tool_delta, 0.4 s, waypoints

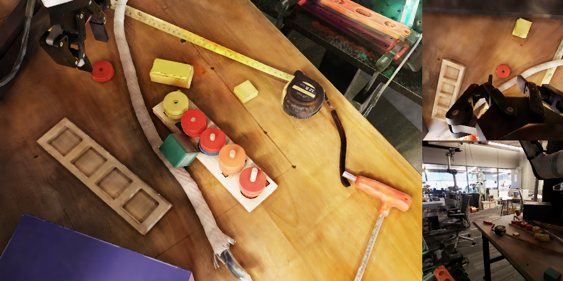R -174 478 393, 0 100 0, 30 0 95, 51. Camera 537, 1 89 45, 100 -1 0

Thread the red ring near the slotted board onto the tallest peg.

R499504525500500500501
